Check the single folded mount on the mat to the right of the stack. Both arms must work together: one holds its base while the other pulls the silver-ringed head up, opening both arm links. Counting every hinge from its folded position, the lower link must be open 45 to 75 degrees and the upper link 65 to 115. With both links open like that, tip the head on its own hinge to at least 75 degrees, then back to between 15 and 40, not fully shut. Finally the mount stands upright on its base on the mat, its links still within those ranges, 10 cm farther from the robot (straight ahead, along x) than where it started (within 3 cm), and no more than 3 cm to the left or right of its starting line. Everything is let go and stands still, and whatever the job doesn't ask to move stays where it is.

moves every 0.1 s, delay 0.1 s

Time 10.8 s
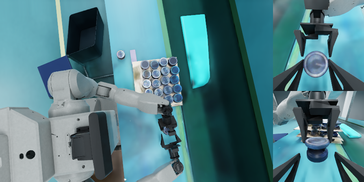C583 R556781213474508596597501526081e473755116 L555775215518570431403500475061e445771275

R498500509
R498500507
R499500504500500500460
R500501502500501500460
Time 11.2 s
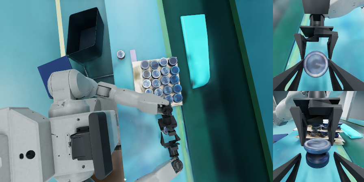C583 R555781215474508596597501526067e473755117 L555775215518570431403500475061e445771275

R500501502500501500460
R500501502500500500460
R500501502500500500460
R500501501500501500460
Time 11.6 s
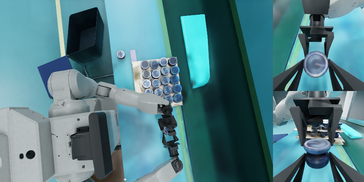C583 R555781215474508596597501526057e473755117 L555775215518570431403500475061e445771275

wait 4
L499494502
L498489503
L496483504
L494478504e505499517
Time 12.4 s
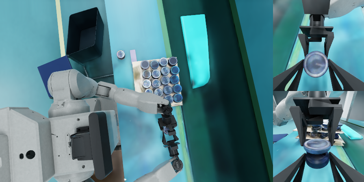C583 R555780216474507596596500526057e473756117 L554773217518571432403501475061e445771277

R501502499 L493478504e505499521
R501502499 L492479504
R500502499 L493484504
R499502499 L495487502
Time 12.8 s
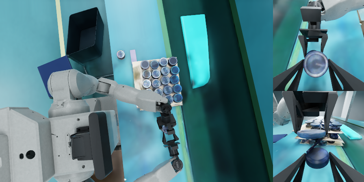C583 R555780216475507597597500525057e473756117 L551767219517571432403500476061e446771282

R499502499 L498491501
R499502499 L499495500e501499506
L500496499e501499506
L500495499
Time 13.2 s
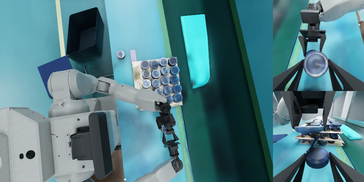C583 R555780216474507596597500526057e473756117 L550766219517571432403500476061e446770284

L501495500
L501495500
L501495499
L501496499
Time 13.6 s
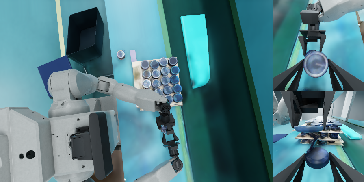C583 R555780216475507596597500525057e473756117 L550765219517571432403500476061e446770285

L500498500
L500499500
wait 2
L499500499499499498490
L499501499499499496490
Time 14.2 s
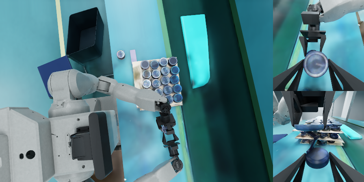C583 R555780216475507596597500525057e473756117 L550764219518571432403501476061e445770284

L498502498498498492490
L498503498498498489490
L498501498497497485490
L497502498497496483490
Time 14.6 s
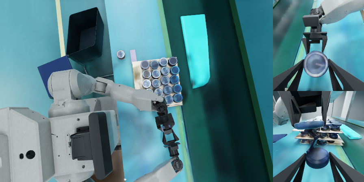C583 R556781216475508597597500525057e473756117 L551764219531565430405516473061e437771282

L496502498496495482490
L496503499496495481490
L496504499497496481490e460497495
L496503499497495482490e463496498
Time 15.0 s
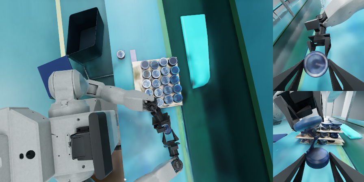C583 R555781216475508596597501525057e473756117 L550764219551550430415539466061e422771279

L497503500497495482490
L497503500497495481490
L497504500497496481490
L496504500497496481490
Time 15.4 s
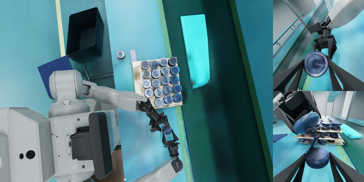C583 R555781216475508596597501525057e473756117 L549764219566531432430558459061e409769278

L496504500497496483490
L496504499497496484490
L497503499498497488490
L498503499498498492490
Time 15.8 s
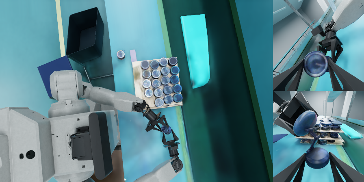C583 R555781216475508596597501525057e473756117 L548764219574513434446570453061e402768278

L499502499499499496490
L499502499
L499502499
L499501499
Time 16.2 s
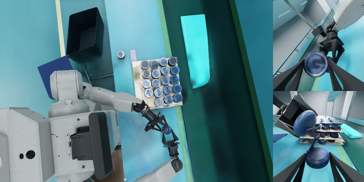C583 R555781216475509596597501525057e473756117 L548764219575511435448571453061e401767277

L499501499
L499501499
hold
hold
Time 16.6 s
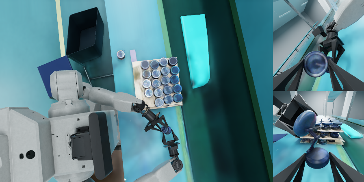C583 R555781216475509596597501525057e473756117 L548764219575510435449572452061e401767277

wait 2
L500501499501501502490
L500501499501501504490
L499502499501502508490
L500502499502503511490
R502499500 L501501499503504515490
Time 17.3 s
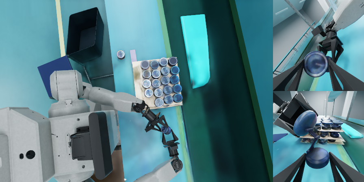C583 R555782216474509596597501526057e473756117 L548765219573518434442567454061e403768278

R502499500 L502500499503505518490
L503499499503505519490
L503498499504505518490
L503498499504504518490
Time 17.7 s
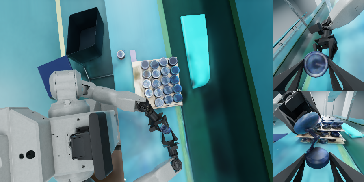C583 R554782216474508596597502526057e473756117 L549765219561539431424551461061e412770278

L503499499503504519490
L503500499503505519490
L503499499503505519490
L503498499503505519490
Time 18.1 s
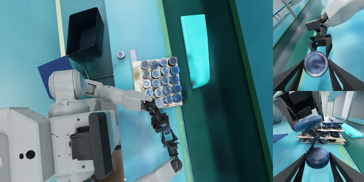C583 R554782216474508596597502526057e473756117 L550765219545556430411530467061e426771280

L502499499503505519490
L502500500504504519490
L502501500504504519490
L502501500503504518490
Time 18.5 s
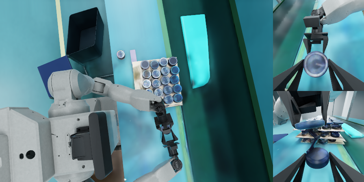C583 R554782216474508596597501526057e473756117 L550765219524568431404507473061e441771284

L501500500503504516490
L500500500502503512490e528493520
L500500501501502509490e520494519
L498500501500501506490
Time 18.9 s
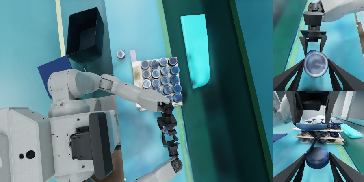C583 R555782215475508596597501525057e473756117 L552765218511573433403493477061e452769289

L498500502500501503490
R498501500 L497500501
R498501500 L497500501
L497501501
L497500501
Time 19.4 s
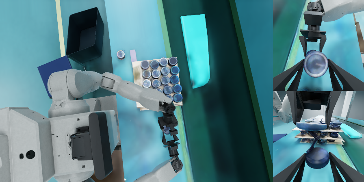C583 R555782216475508596597501525057e473756117 L552765218510573433403492477061e454768291

L498500500
hold
hold
hold
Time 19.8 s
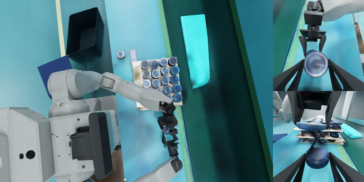C583 R555782216475508596597501525057e473756117 L551765218509573433403491477061e454768291

R499500500500499500520
R499500500500499500520
R500499500500500500518
L504501502
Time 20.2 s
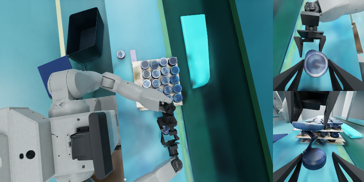C583 R555782216475508596597501525075e473756117 L550765218506573432403489479061e454768291

L504501503
L503501502
L502500501
R503499488500500500514
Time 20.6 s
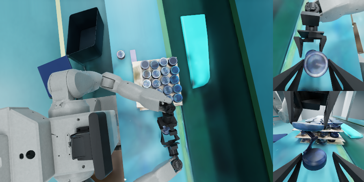C583 R555782216475508596597501525075e473755117 L550765218507573432403489478061e454768291

R506498477500500500514
R510498461499500500508 L501510496505500501490
R514499448 L503518491509500502490
R516498444 L503530489512500503490e516494510
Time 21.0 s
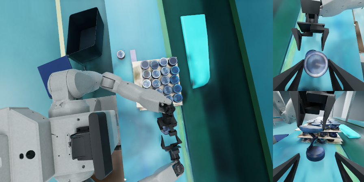C583 R558779204474507596597501526088e474753113 L550770215506577437403490478061e455768291

R514498447 L506537493514499503490e518494510
R509499462 L505533501510499502490
R507500473e507485483 L505523503504500501490
R503501487e508487486 L503512502
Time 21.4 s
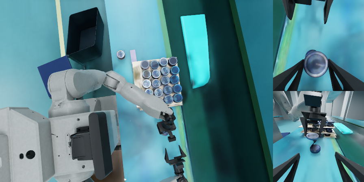C583 R563779188475507597597501525088e475748107 L552782214504585448403490476061e459767293

R501500495 L500509500
R503497497 L499507500
R502498499 L499505499e494503492
Re505492492 L500503499e494503491
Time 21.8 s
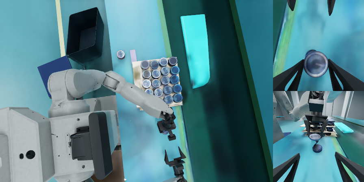C583 R562780187474508596597502526088e476746104 L552785215504585448403490476061e458767292

Re506490491 L499502497
R501499497 L498501497
R501499498 L499500498
R499501501
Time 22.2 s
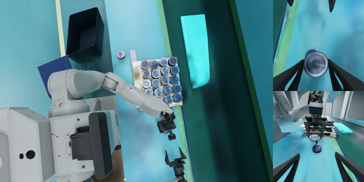C583 R564778186475508597597501525088e477744102 L552786214505586448403491476061e457768291

R498502502
hold
hold
hold
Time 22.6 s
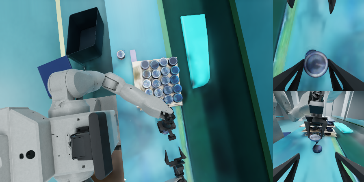C583 R563779186474508596597501525088e477744102 L552786214504585448403490476061e457768290

hold
hold
hold
L500500500500500500516
L500500500500500500516
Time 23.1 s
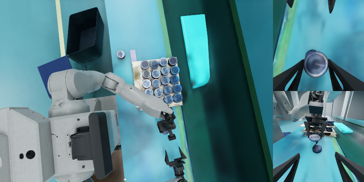C583 R563779186475508596597501525088e478744102 L552786214504585448403490476061e457768290

L500500500500500500515
hold
hold
hold
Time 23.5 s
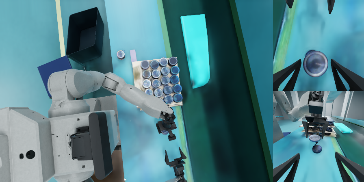C583 R563779186475508596597501525088e478744102 L552786214504585448403490476075e457768290

hold
L500491504497499499514
L500481507494499498514
L499468511489498497508
L497461512487499497500
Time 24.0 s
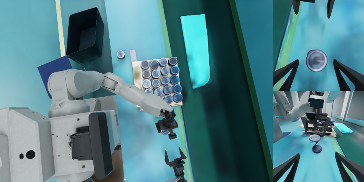C583 R563779186475508596597501525088e478744102 L553778216507580441403491476088e455768290

L496470510490499498500
L497480506493499498500
L497492502496500499500
L497499500e499500504
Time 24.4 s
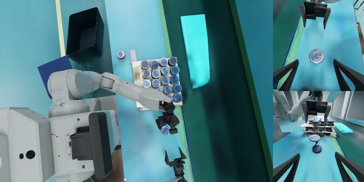C583 R563779186475508596597501525088e478744102 L552768220510573432403491476089e452769291

Le501499505
hold
L501502502
L501502502
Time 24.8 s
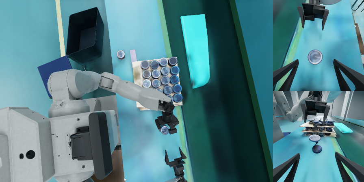C583 R563779186475508596597501525088e478744102 L551768219510572431403490476089e451769291

hold
hold
hold
hold
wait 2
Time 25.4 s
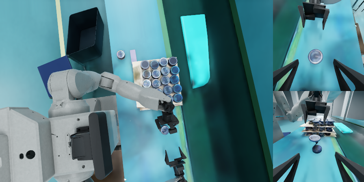C583 R563779186475508596597501525088e478744102 L551768219510572431403490476089e451769291

hold
hold
hold
hold
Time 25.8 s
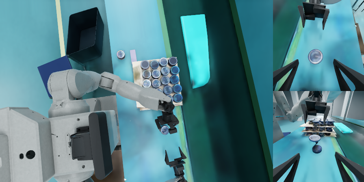C583 R563779186475508596597501525088e478744102 L551768219510572431403490476089e451769291

hold
hold
hold
hold
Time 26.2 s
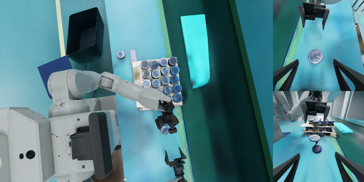C583 R563779186475508596597501525088e478744102 L551768219510572431403490476089e451769291

done
